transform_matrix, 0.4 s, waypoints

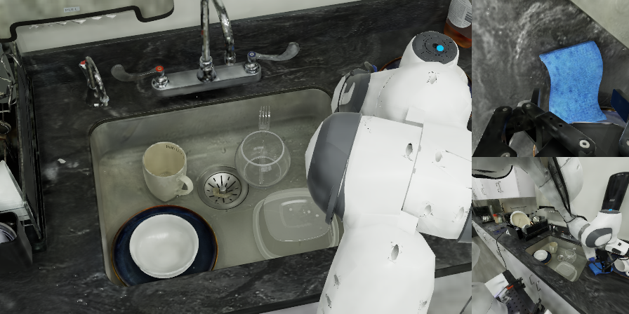R 546 -310 50, 19 -10 -98, 83 55 10, 88. Camera -208 169 1165, 57 -11 -82, -19 -98 0
matrix: -0.531 0.827 0.185 0.546 0.827 0.554 -0.100 -0.310 -0.186 0.100 -0.978 0.050; gripper: 0.088

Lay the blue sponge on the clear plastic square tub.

matrix: -0.517 0.833 0.199 0.550 0.827 0.546 -0.137 -0.312 -0.223 0.094 -0.970 0.025
